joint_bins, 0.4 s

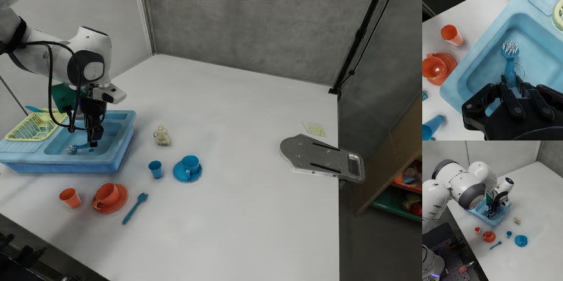R joints 1 48 16 -102 2 133 42, 539 204 84, -31 17 -93, 49 87 0, 26. Camera 218 -364 564, 68 29 -67, 39 -92 1

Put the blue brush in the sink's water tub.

128 130 128 129 128 128 128 0
